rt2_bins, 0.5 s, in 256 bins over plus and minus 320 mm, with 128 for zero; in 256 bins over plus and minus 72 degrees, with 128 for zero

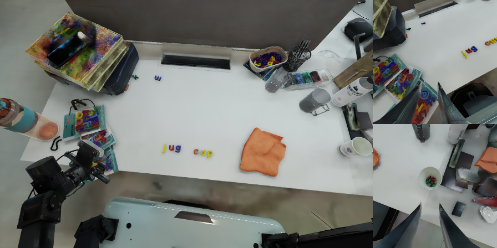R 306 -667 155, 47 15 -87, 37 -93 4, 33. L 250 316 131, 70 -27 -66, -44 -89 -11, 32. Camera 157 11 739, 36 4 -93, 8 -100 -1

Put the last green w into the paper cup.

1 128 128 128 128 128 128 162 128 128 128 128 128 128 164
